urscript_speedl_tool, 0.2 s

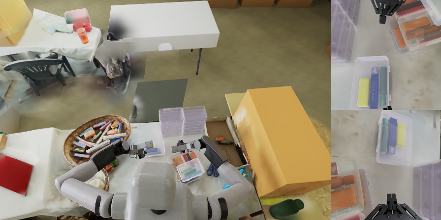R 68 1314 570, -53 81 27, -16 -40 90, 0. L -150 1310 527, 45 86 23, 17 17 -97, 0. Camera 1419, -1 83 56, 100 1 0

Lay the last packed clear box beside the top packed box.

speedl(in_tool([0.065, 0.072, 0.162, -0.05, -0.27, 0.10]), a=5) # right
rq_move(255) # right
speedl(in_tool([-0.169, -0.136, 0.022, 0.04, -0.19, 0.17]), a=5) # left
rq_move(255) # left
